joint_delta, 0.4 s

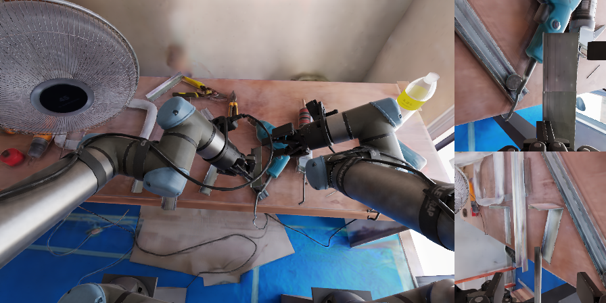R joints -74 -100 -130 -18 144 27, 434 -94 175, 0 83 -56, -1 -56 -83, 71. L joints -99 -86 -129 -53 57 -9, 355 -36 152, -2 -56 -83, 0 -83 56, 1. Camera 73 -3 764, 50 5 -86, 6 -100 -3

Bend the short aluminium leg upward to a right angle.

R526471492572489547451 L500500500500500500499
